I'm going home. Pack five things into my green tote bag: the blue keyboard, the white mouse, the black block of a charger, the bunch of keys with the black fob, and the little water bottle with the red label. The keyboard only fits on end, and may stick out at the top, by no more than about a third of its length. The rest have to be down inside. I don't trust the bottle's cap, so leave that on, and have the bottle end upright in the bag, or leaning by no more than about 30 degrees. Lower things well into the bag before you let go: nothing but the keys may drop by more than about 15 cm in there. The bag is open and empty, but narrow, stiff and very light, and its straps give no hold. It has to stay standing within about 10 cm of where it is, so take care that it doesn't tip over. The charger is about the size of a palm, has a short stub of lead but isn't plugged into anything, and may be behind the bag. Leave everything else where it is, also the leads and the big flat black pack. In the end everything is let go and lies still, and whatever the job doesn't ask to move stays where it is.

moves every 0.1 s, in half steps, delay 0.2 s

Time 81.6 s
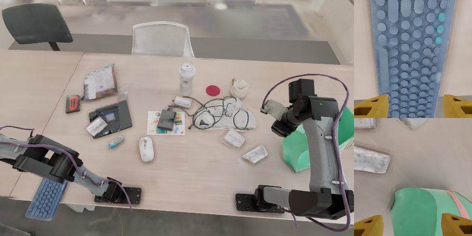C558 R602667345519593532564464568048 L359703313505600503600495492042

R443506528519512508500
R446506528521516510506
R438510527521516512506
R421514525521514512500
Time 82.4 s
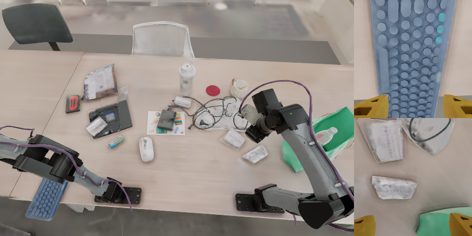C558 R581674344514592537570464562059 L359703313505600503600495492042

R435508524520514514500
R437508525520516514505
R430512527518516515505
R411522525518514515500
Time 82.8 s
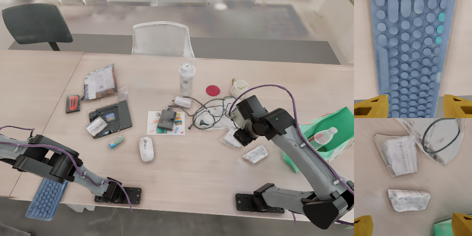C558 R570677343511590541574465558063 L359703313505600503600495492042

R430518527515514513500
R431520526517516514506
R425520524518516515506
R409526518517512517500
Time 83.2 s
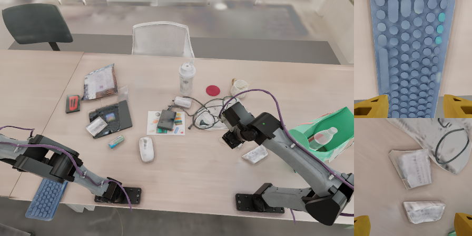C558 R560681343508589545577466554068 L359703313505600503600495492042

R427520522514512514500
R427520525516514516505
R420520524518514515505
R404528518518512515500
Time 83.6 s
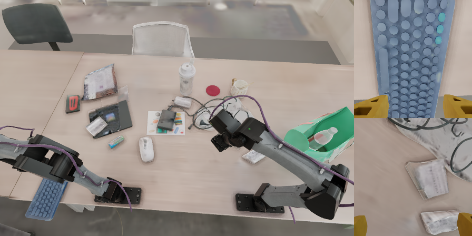C558 R550685342505588548580468550073 L359703313505600503600495492042

R424524520515512513500
R425524518516514516505
R422522515517514517505
R406530510517512517500
